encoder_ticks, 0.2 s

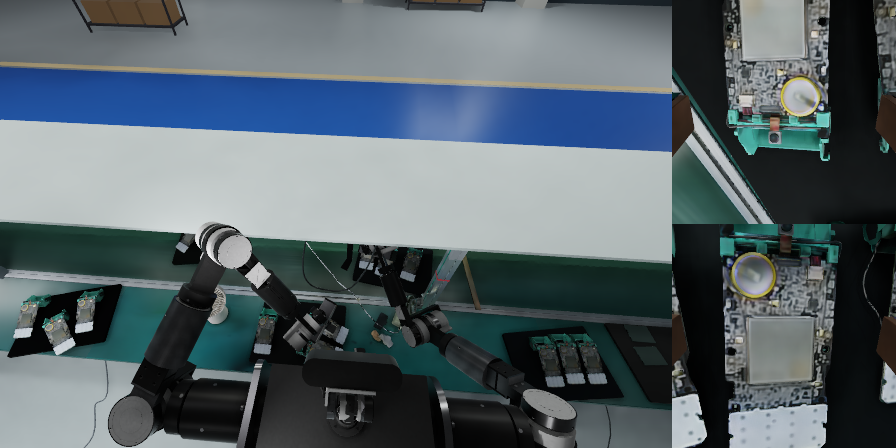R joints -46 116 74 -67 -40 99 34, 659 -159 98, 45 -37 -82, -37 -91 21, 74. L joints 150 -111 -132 -112 -84 36 -14, 317 92 113, 25 2 -97, -88 43 -22, 74. Camera -65 22 1195, 63 4 -78, 7 -100 1
1522,3368,2893,1280,1598,3170,2437,74,3759,790,550,774,1089,2458,1893,74

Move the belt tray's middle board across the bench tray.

1522,3368,2893,1280,1598,3170,2437,74,3751,793,543,771,1082,2459,1899,74
